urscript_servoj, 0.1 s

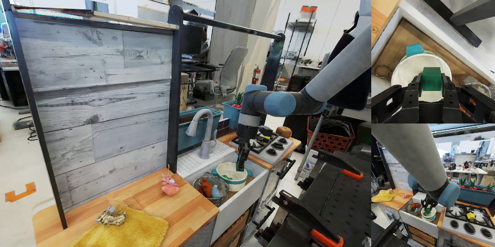R joints -205 -34 92 -136 -84 117, 618 -112 18, -14 19 -97, -59 77 24, 27. Camera 327 458 429, 68 -61 -40, -64 -77 9
servoj([-3.5821, -0.5847, 1.5986, -2.3693, -1.4578, 2.0363])
rq_move(174)

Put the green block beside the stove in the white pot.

servoj([-3.5836, -0.5818, 1.6012, -2.3724, -1.4578, 2.0355])
rq_move(255)
